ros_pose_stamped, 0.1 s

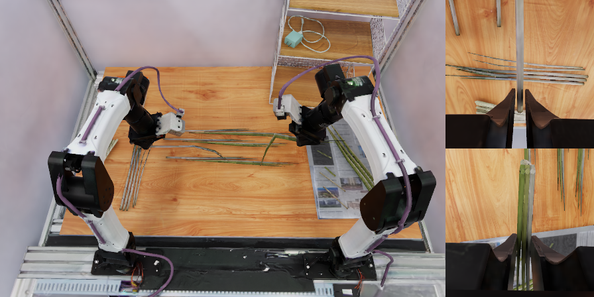R 304 -189 202, 7 51 -86, 99 -12 1, 13. L 316 259 151, -1 -24 -97, -100 -4 2, 6. Camera -168 8 960, 50 2 -86, 2 -100 -2
right_pose: {position: {x: 0.3041, y: -0.1886, z: 0.2019}, orientation: {x: -0.721, y: -0.640, z: -0.203, w: 0.171}}
right_gripper: {position: 0.0134}
left_pose: {position: {x: 0.3155, y: 0.2591, z: 0.1507}, orientation: {x: 0.717, y: -0.687, z: 0.079, w: 0.091}}
left_gripper: {position: 0.0061}

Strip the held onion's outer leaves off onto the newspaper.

right_pose: {position: {x: 0.3078, y: -0.2258, z: 0.2219}, orientation: {x: -0.772, y: -0.579, z: -0.206, w: 0.162}}
right_gripper: {position: 0.0106}
left_pose: {position: {x: 0.2987, y: 0.2781, z: 0.1625}, orientation: {x: 0.775, y: -0.618, z: 0.105, w: 0.083}}
left_gripper: {position: 0.0036}
